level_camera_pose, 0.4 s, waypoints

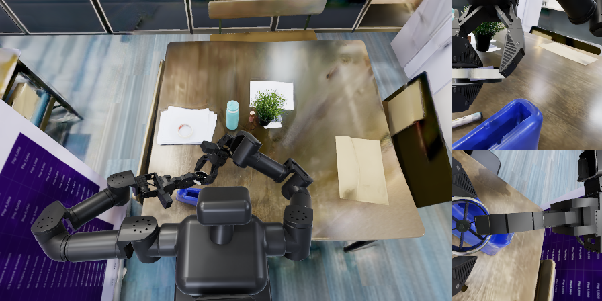R -111 1099 422, -57 70 -43, -42 20 89, 80. L -130 1091 411, 81 44 39, -29 87 -40, 21. Camera 1255, 1 89 46, 100 -1 0
R472775355443570457458520589080 L467773353581544539471587460021

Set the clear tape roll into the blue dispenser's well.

R472775355443570457458520588100 L467772353581544539471587460008
